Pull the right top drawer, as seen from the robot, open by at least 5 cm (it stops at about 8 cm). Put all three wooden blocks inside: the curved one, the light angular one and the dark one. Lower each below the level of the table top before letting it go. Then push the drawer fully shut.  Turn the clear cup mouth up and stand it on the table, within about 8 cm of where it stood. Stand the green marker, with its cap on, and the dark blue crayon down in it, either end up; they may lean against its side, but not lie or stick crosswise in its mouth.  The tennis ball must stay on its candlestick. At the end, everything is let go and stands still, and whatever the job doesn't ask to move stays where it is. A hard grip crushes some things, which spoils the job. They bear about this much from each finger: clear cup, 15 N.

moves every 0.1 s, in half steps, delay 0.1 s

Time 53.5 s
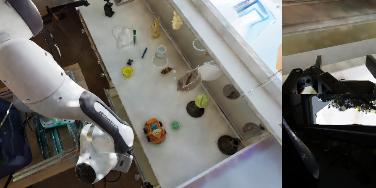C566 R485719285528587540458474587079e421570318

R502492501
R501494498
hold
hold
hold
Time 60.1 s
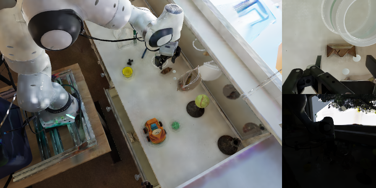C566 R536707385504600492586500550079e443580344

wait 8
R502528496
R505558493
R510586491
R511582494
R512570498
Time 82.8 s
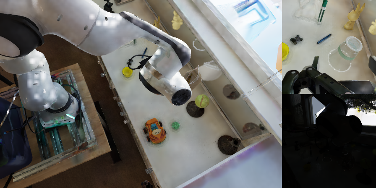C566 R522678380486554583591474532087e433574335

R520508554508526536500
R517510542506524531500
R517532542506524531500
R516550538504522530500
R513556525503520528500
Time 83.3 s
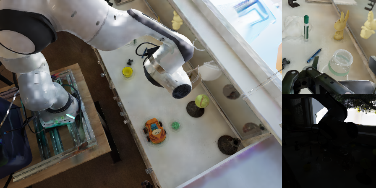C566 R526679393489545589597487518087e438577338

R510566513499516523500
R507568503497512518500
R506564496495512515500
R505560493496510514500
R504554491495510511500
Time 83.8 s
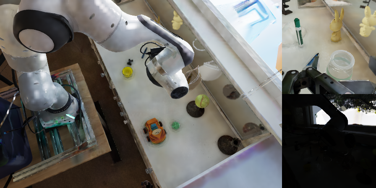C566 R528687398490541591599495513087e443580341

R503548488494508508500
R500544485494506508500
R500540485495506507500
R500540485495506507500
R498540484495506507500
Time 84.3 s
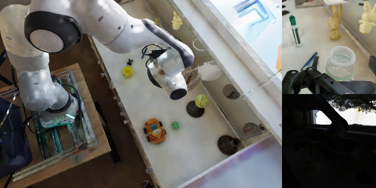C566 R529691399491540591599497511087e446583343

R497536481493506506500
R496532479493506506500
R496526479494504504500
R496524479492504503500
R496522479492504503500
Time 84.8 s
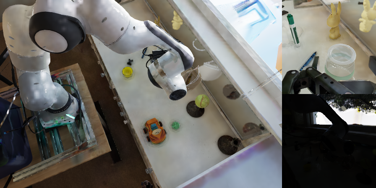C566 R529693400491540591599498511087e448584343

R495522476492504503500
R494520478494504504500
R491516481496502505500
R489508484
R490504489
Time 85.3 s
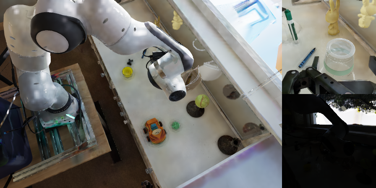C566 R529696398492542591600500509087e448584343

R492498494
R494496498
R496494500
R497494501
R497492501
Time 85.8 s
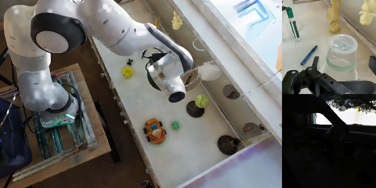C566 R529696397491542590600501509087e448584343

R497492501
R497494501
R497496501
hold
hold
hold
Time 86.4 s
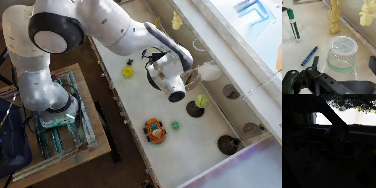C566 R528695397491542590600501509087e448584343

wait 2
R500516520
R499532537
R499544552
R504554563
R506554561
R509548556
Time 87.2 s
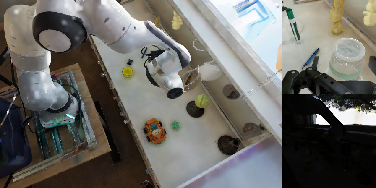C566 R526700404490543590599502510087e448584345

R515536537
R518524523501502494500
R523518512501502492486
R524514510503502493486
R522512510503502493489
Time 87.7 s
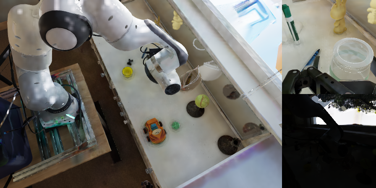C566 R525703407490543590600503510075e450586347

R521512511502502494500
R518514510
R512512507
R508510506
R503504503
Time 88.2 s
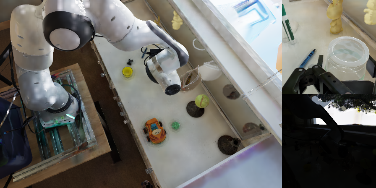C566 R528704408492542590600500509073e451587348

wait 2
R499496497
R499506497
R499518497
R498528499
R498536499
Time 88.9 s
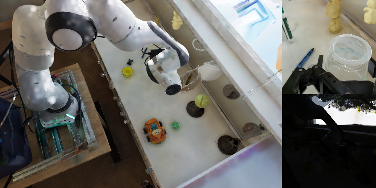C566 R528706409492543590600500509073e452588348

R498498499
R497468497
R497458488487498499500
R497452477477498499500
R492450468465500500500
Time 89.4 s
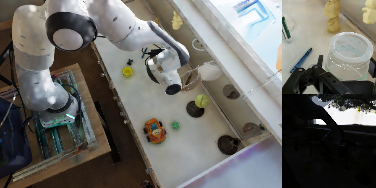C566 R530703408493548588600498509073e449586348

R490452463458500501500
R483460460456502501500
R478470456456502501500
R474482454455502503500
R473490451455504503500
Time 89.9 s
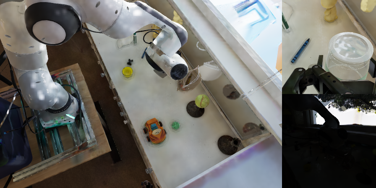C566 R532699402495570571600498509073e441580348

R476494450455504503500
R476496450456504501500
R475496452460504502500
R476494455464504502500
R476494459469504502500
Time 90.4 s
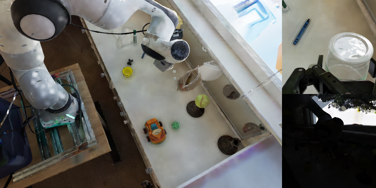C566 R532699396497585552600498509073e436577348

R477494462473504502500
R477496462473502502500
R477496462473502502500
R478496466478502501500
R476496474486504503500
